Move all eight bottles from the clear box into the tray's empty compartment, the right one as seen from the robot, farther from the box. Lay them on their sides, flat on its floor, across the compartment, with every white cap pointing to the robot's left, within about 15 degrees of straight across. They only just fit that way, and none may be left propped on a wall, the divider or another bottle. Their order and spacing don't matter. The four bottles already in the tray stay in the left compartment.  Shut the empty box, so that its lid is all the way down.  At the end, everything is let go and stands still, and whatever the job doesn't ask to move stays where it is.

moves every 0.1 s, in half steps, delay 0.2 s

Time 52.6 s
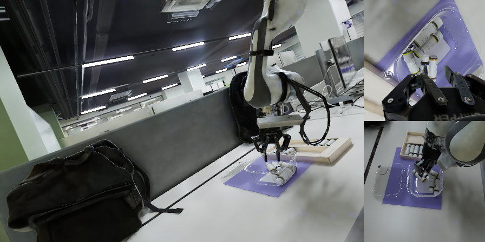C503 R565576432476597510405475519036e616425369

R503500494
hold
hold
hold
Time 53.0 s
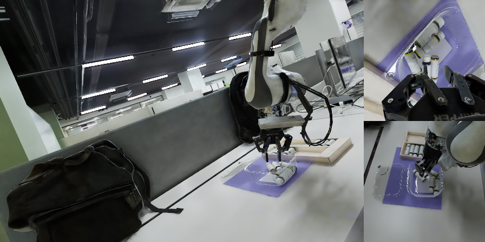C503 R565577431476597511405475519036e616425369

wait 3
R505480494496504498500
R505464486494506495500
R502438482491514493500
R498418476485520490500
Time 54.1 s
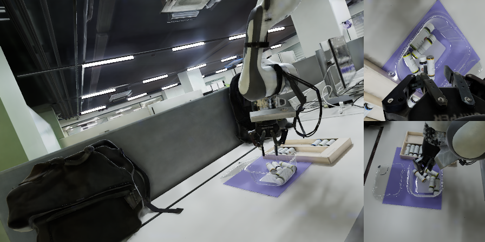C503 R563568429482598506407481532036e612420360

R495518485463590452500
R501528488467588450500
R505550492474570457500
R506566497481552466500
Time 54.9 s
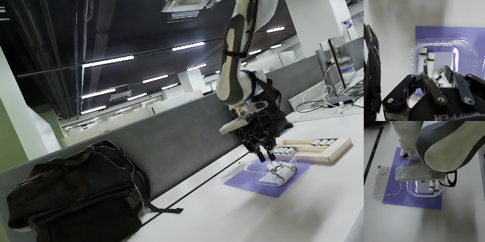C503 R558572421506598480449521583036e598425359

R507536511497510490500
R507520513499508492500
R507510515499508492500
R509506513501506494500
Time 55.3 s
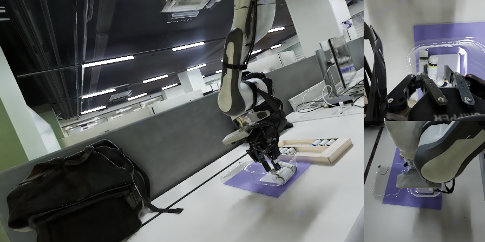C503 R559580419510597477454525585036e594430362

R509506511499506494500
R509508509499506494500
R509508507499504494500
R506506503499502494500
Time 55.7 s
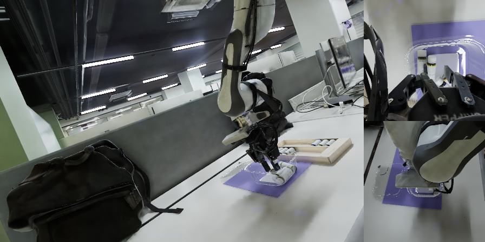C503 R559580420510597477455524586036e594431363

R504502500
hold
R504498500
R504498500
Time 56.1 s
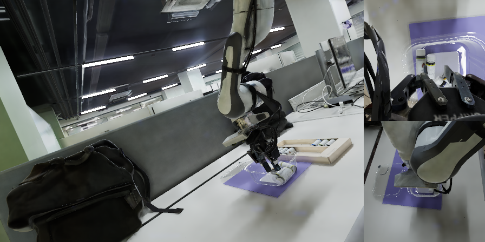C503 R559581421511597477457526587036e593432364

R504498500
hold
hold
hold
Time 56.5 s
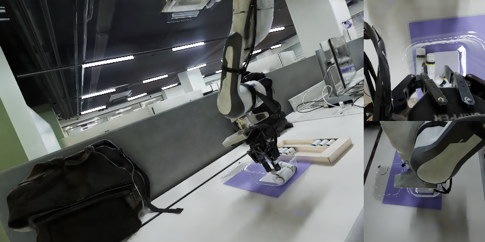C503 R560581421512597477457526586036e592432364

hold
R494514503
R487532509500500502500
R482538514
R480542520500502504500
R480532522498502504500
R479520524
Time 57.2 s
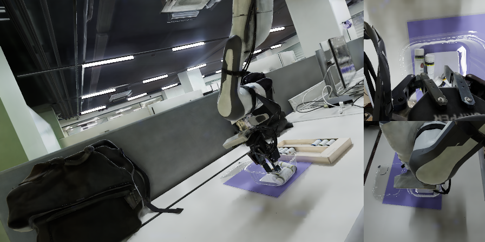C503 R560583422513596476457527586037e592434365

R486498521498502502500
R492478517
R499472492502514502500
R505470470504524504500
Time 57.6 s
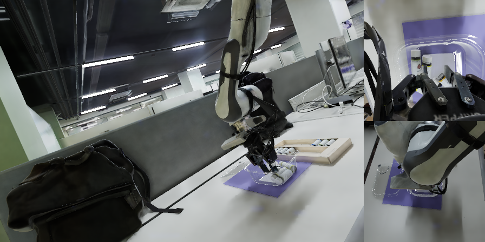C503 R558583424513596476457527586037e591436366

R506474458504530504500
R505476454504530504500
R499488472503520506500
R493500489501510506500
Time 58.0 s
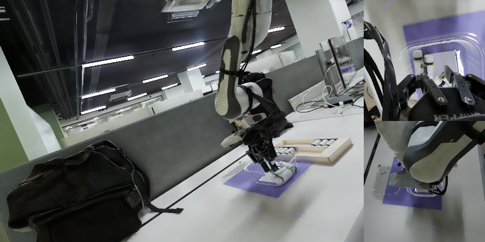C503 R559581422512596475466528590037e592434365

R492502497503506506500
R492504499504504504500
R492504499504504504500
R492504499504504504500
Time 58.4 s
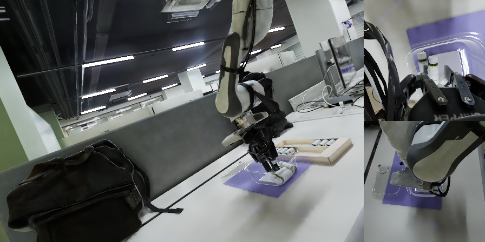C503 R559580420511596474470528591037e593432364

R494504499503504506500
R494504499503502506500
R494504499
R496502498
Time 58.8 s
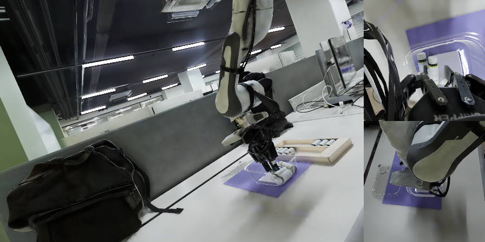C503 R558580420510596474471528592037e593432364

hold
hold
R500496498
R500496500
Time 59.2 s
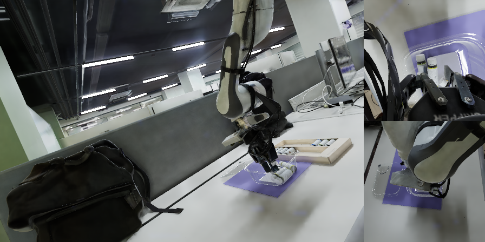C503 R558581420508597475472526592037e592432363

R500494500
R500494500
R502496500
R502496498
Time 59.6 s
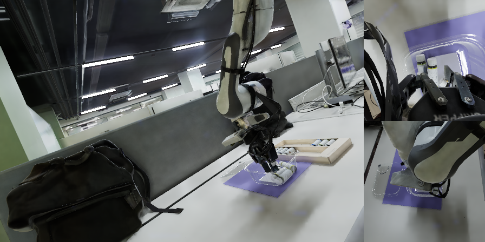C503 R558581420508597475471526592037e592432363

hold
hold
hold
hold
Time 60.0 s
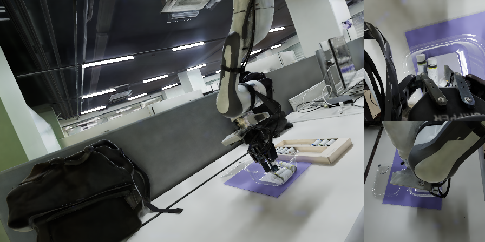C503 R558581420508597475471526592037e593432363

hold
R497506506498492498500
R495510510498484498500
R491518511500478498500
R486526515500476498500
R485534513500482498500
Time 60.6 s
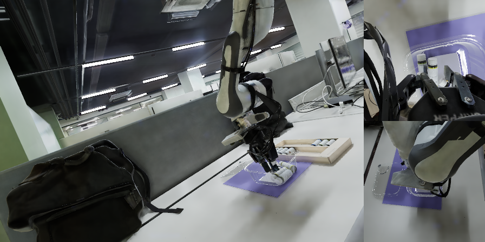C503 R558580420508597476467526591037e593432363

R484542515500490498500
R487544513500494498500
R489542513
R489540513
